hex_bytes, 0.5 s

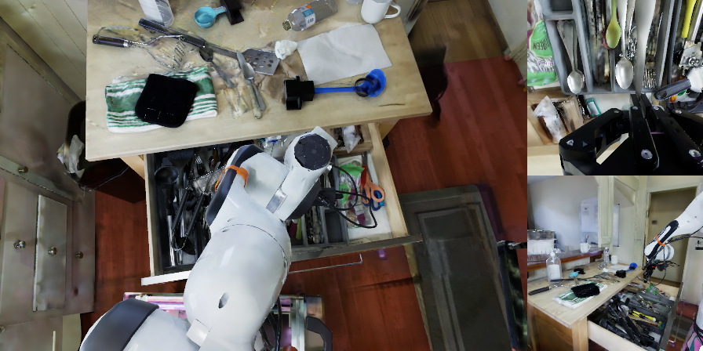R 89 903 307, 0 97 23, -100 0 -3, 8. Camera 933, 0 95 31, 100 0 0

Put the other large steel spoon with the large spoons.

8F77EDAF97FE7FA7FFFEF
